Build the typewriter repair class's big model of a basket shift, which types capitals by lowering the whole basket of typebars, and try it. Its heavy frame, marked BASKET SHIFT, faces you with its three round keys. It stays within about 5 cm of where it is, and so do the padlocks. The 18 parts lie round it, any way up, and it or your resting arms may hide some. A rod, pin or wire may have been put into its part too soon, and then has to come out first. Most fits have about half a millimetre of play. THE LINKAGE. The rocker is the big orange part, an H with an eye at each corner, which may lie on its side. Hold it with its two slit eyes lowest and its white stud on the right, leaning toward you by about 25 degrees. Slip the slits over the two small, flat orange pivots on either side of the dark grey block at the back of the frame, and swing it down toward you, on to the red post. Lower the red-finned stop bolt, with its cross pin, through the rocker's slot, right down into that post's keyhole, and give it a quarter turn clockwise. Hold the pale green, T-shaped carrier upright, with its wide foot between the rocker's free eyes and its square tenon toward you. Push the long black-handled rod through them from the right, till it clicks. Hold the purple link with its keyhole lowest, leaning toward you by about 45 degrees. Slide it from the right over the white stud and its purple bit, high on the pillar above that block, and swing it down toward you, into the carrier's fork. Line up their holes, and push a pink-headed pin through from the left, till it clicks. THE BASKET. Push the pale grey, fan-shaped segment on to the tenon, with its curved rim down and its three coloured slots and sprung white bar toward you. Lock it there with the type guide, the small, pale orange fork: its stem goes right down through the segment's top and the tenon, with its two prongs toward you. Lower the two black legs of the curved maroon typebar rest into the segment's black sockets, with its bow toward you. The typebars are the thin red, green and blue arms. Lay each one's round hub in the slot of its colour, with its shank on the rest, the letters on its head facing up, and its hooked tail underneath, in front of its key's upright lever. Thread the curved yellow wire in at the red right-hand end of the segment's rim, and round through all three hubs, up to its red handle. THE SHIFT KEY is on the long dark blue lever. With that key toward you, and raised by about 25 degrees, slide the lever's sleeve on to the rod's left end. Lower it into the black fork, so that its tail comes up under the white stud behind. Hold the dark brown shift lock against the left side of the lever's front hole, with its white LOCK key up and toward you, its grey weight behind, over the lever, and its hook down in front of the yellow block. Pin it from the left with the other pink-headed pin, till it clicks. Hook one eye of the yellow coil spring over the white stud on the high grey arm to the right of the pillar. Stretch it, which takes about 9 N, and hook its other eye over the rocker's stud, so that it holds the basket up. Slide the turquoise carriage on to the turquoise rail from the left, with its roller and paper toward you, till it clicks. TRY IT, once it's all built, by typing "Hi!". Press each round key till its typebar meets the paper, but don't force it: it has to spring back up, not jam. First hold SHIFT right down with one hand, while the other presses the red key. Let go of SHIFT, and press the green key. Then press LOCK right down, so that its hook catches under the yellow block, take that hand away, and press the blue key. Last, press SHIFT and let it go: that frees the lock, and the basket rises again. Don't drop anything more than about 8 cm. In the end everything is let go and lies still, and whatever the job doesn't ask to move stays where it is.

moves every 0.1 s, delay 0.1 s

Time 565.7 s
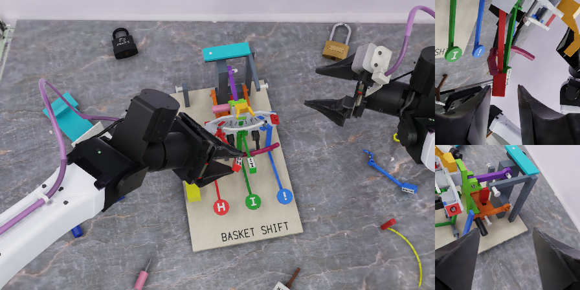C565 R538666356408511537534475591059 L501671322565566537542428556029

R521512489489504489488 L491491497
R530517484485506484491 L484482494500499500500
R537516481484507481500 L479477490499498501500
R537519477482507479500 L480471502500492503516
R535523474480507479500 L484468514502487505516
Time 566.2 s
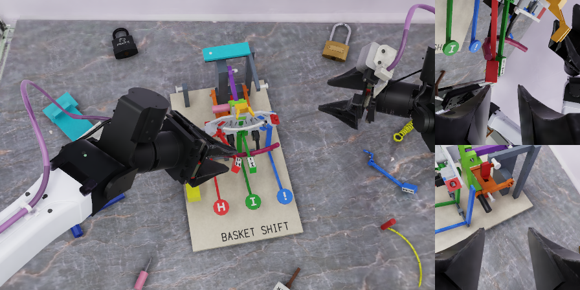C565 R547671354413530540537484592048 L497664320565565540539426555034

R526520477484505484500 L491475518502488505512
R526520476484504484500 L490476523502484505516
R528518477485505484500 L489479525501482506515
R525512483488504486500 L490482523501483506510
R528515482486505485500 L493489518500488505500
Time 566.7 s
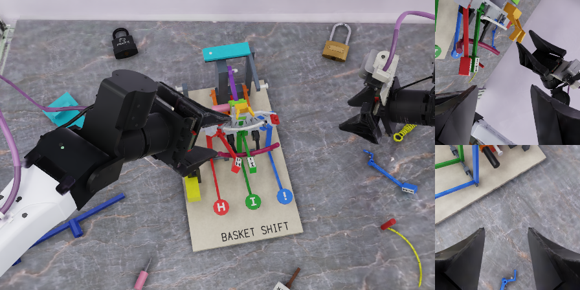C565 R556678347424553537540494591048 L494650328556562555531423556060

R531518480484505483500 L495503509498493505500
R536522478481506481500 L498511504496497505500
R539525477479507479500 L500510503496498504500
R540527474478507479500 L501508502497499503500
R540527473477507479500 L501506503498499503500
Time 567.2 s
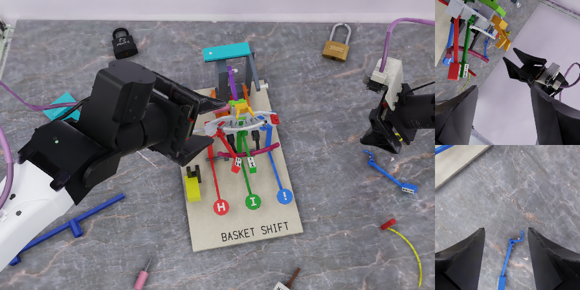C565 R567685341440574530547502588048 L493650330552564557529424558060

R541525473478507479500 L501504502
R542524473478507478500
R542523473478507478500
R542521472477508478500
R540519474479508479500
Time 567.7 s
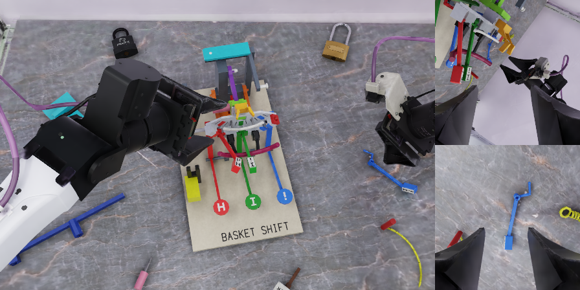C565 R581693335463591515554508584048 L493651330550566556531426560060

R536516475480508481500
R531513477483507484500
R522507483487506489500
R519505485489505491500
R517503486490505492500
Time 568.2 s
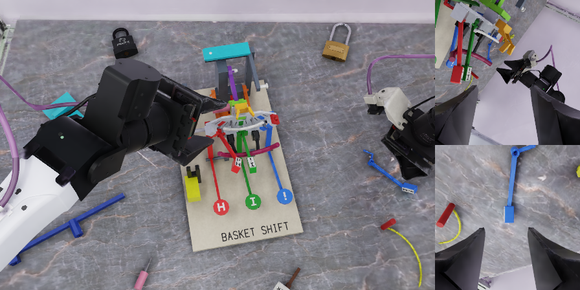C565 R590699329480598502561511579048 L493651330550566556531426560060

R516503487490504492500
R515503487491504493500
R513503487491504494500
R513503487491504494500
R512503487491504494500
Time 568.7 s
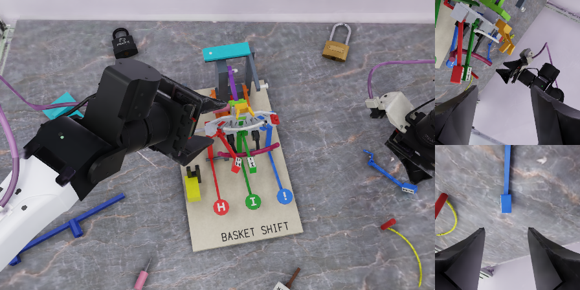C565 R594701328487599497564511576048 L493651330550566556531426560060

R511503488492503495500
R508501490493503496500
R506499491495502498500
R505498491495502498500
R504498492495502499500
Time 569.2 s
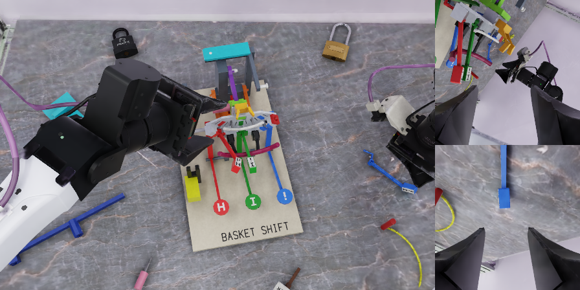C565 R596702327490599494565511575048 L493651330550566556531426560060

R504498492495502499500
R503498492495502499500
R503499493496502499500
R501499494497501500500
R500500497
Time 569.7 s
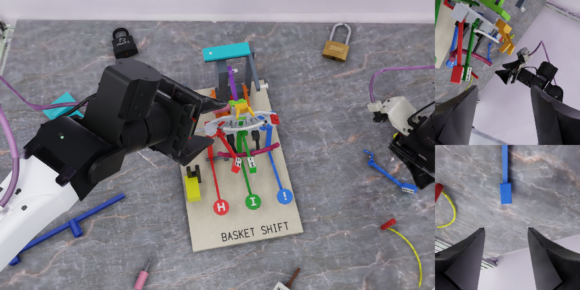C565 R597701325491599490566513574048 L493651330550566556531426560060

R500500499
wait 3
R500503501
R499506501
R499507501500500501500
R499510501
R499512501500500502500
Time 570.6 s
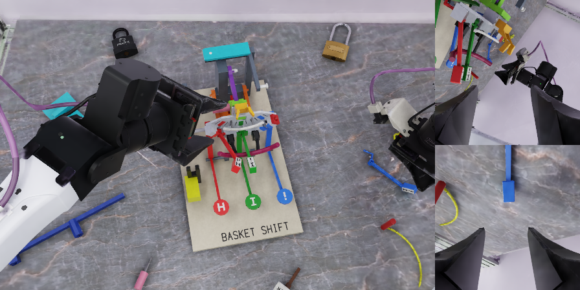C565 R597702324491599488567515573048 L493651330550566556531426560060

R499512501
R499513501
R498514500501499503500
R497514499500499503500
R496515499500499504500
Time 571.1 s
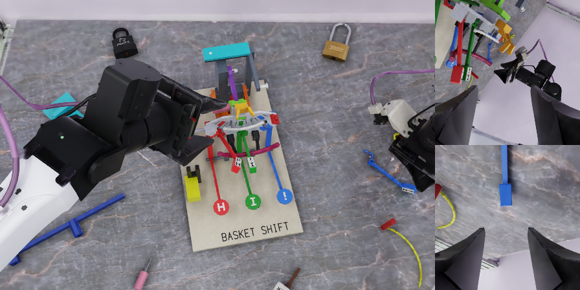C565 R597704324491599488567515572048 L493651330550566556531426560060

R495516499500499504500
R495515499500498504500
R495515499500498504500
R495516500501498505500
R495515500501498505500
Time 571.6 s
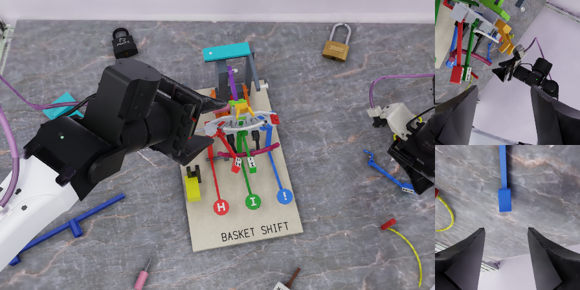C565 R598707324490599487567517572048 L493651330550566557531426559060

R494515499501498505500
R494515500501498504500
R494514499501498504500
R493515500501497504500
R492515500501497504500
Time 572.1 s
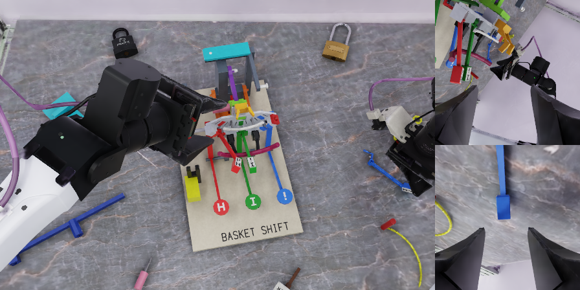C565 R598710324488598487567518572048 L493651330550566557531426559060

R492514500501497504500
R492514499501497504500
R491515499501497503500
R491513499501497503500
R491514499501498503500
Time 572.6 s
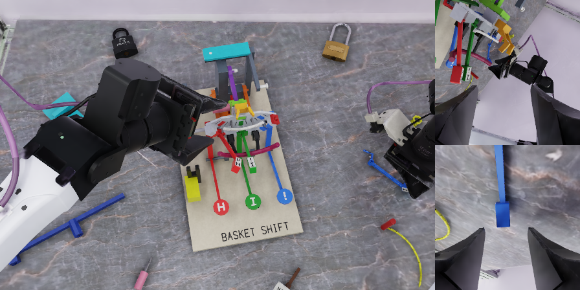C565 R597713324488598486567518572048 L493651330550566557531426559060

R493514499501498503500
R493513499501498503500
R493511499501498503500
R492509499501498503500
R493507499501498503500
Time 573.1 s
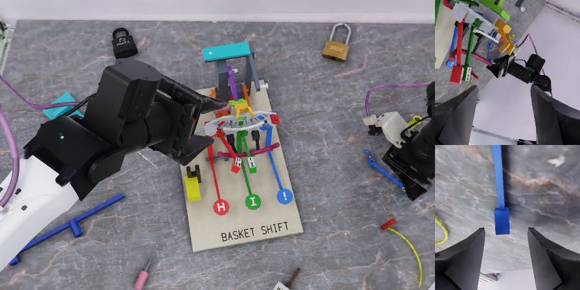C565 R597715324488598487567518572048 L493651330550566557531426559060

R493507499501498503500
R493506499501498503500
R493505499501498503500
R495503501
R496501502
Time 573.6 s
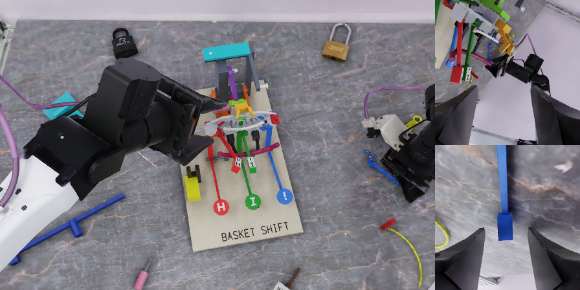C565 R596717323486598487567519572048 L493651330550566557531426559060

R498500502
hold
hold
hold
hold
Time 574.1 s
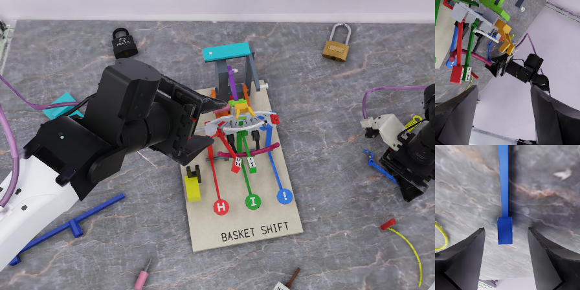C565 R596717324485598488565519573048 L493651330550566557531426559060

R500499499499500500460
R500499499499500500460
R500490499499500500465
R500481499499500500487
R500472499500500500487
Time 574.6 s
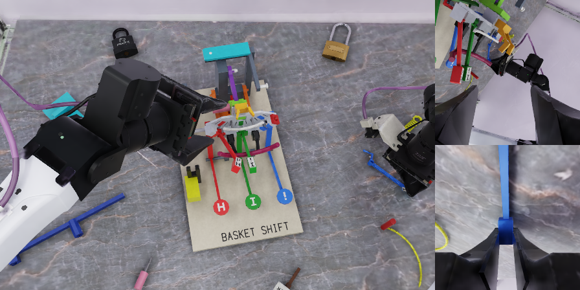C565 R595716323485598486565520573014 L493651330550566557531426559060

R501465501501500499487
R501468502
R501474502
R501480502
R501485502
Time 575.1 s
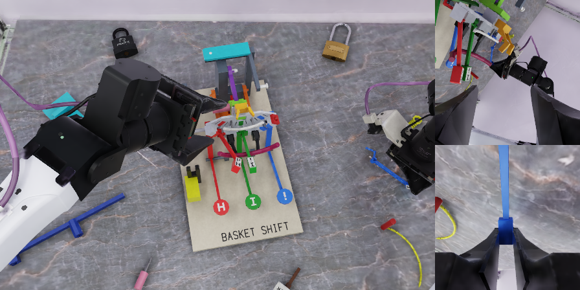C565 R595711323485598485565521573014 L493651330550566557531426559060

R502486503
R502486504
R502487504
R502490503
R501495501
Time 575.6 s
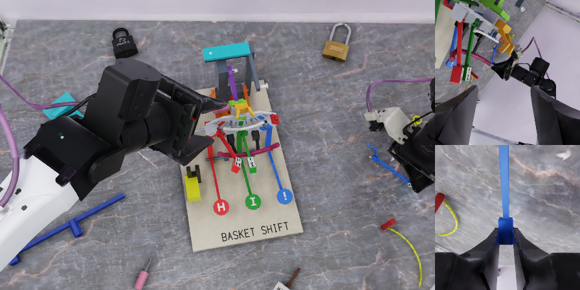C565 R595708324485598488565519573014 L493651330550566557531426559060

hold
R501502499
R501503499
R501502499
R501502499
R501502499
R501502499
R501502499
R501502499
R500502499
R500502499
R500502499
R500502499
R500502500
R500502500
R500502499
R488484497501506502490
R476465495502512504490
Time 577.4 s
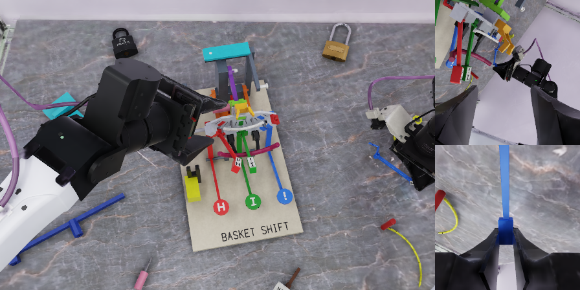C565 R596707323486598488566519573014 L493651330550566557531426559060

R462449492503518507490
R452436492505522509490
R446432492505525512490
R444434491503527514490
R442440488500528517490
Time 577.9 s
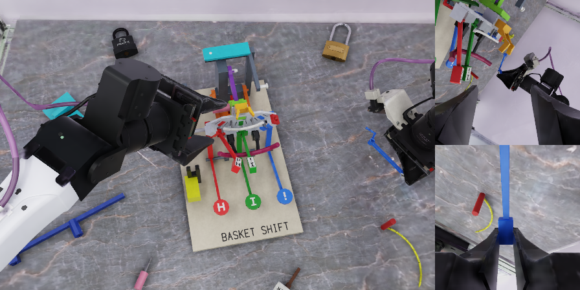C565 R582689321479598497579519559014 L493651330550566557531426559060

R441444486498528518490
R439446486496527519490
R439447486495527520490
R438449487494526521490
R439452487493526522490
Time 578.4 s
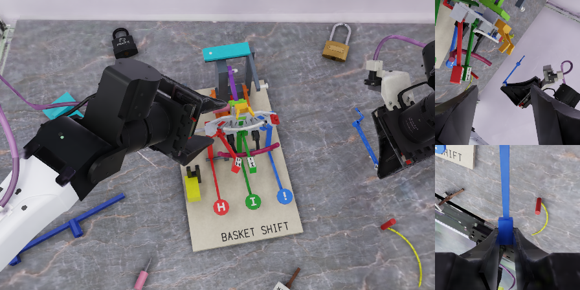C565 R563672317463593503588534533014 L493651330550566557531426559060

R442456488491523521490
R444459490491521521490
R454466494492517518490
R455469494492516518490
R454469494491516518490
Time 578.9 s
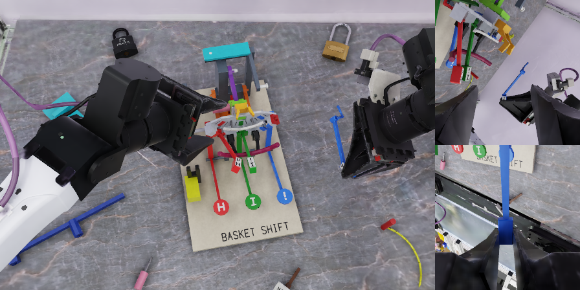C565 R546663312449586502586551508014 L493651330550566557531426559060

R460472496494513516490
R456473495492513517490
R454475495490513519490
R461479497491511516490
R458481496489510517490
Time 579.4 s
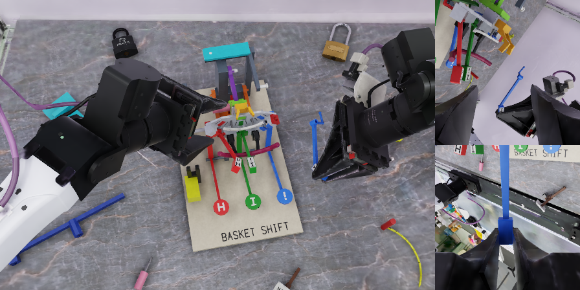C565 R532658308438578499578561488014 L493651330550566557531426559060

R455481497488511518490
R462484497490509516490
R459484496488508517490
R457484497487508518490
R454488496485507518490
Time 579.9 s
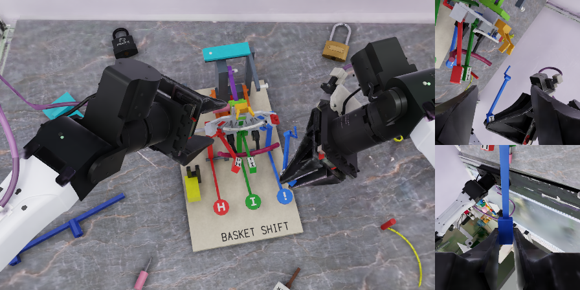C565 R519657306429570494568566468014 L493651330550566557531426559060

R454491495485506517490
R466492502489505515490
R476493507492505513490
R488495514496504510490
R494498518498502509490
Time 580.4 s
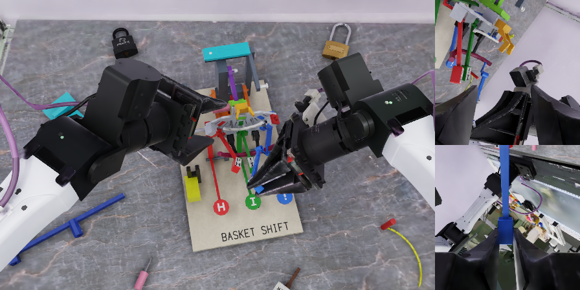C565 R509659304422562490559566454014 L493651330550566557531426559060

R498501520499501507490
R500504520499501506490
R502502521500501506490
R502500520501501506490
R504502520500501505490
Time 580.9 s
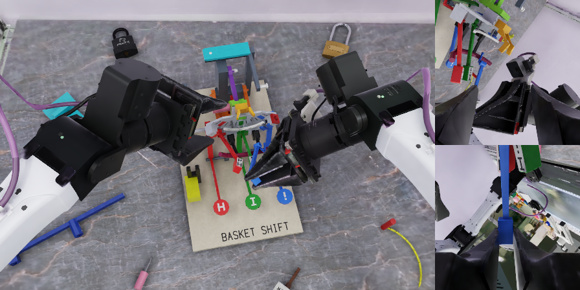C565 R509662309421560489556565450014 L493651330550566557531426559060

R505505520500502504490
R507508518499502503490
R509512516
R509513515
R509514514
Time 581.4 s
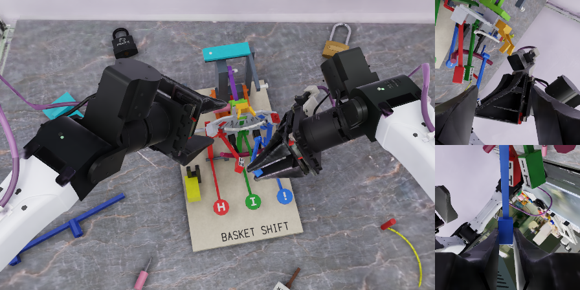C565 R511664313419557489553566447014 L493651330550566557531426559060

R506510511
R505508509
R504507511503498501490
R504505512504498501490
R503502513504498502490
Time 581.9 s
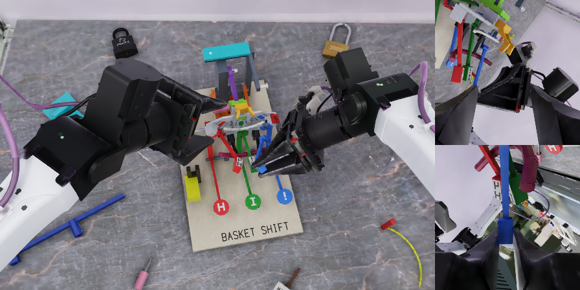C565 R512668315419558488554565447014 L493651330550566557531426559060

R502498514504499502490
R501495512504499502490
R501494509504499502490
R501495508504499502490
R501496507503500502490
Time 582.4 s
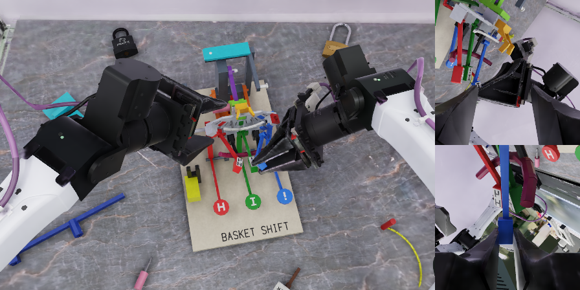C565 R512669317419558488555566448014 L493651330550566557531426559060

R501496507503500502490
R501496507503500502490
R500497505
R499498502
R499499500
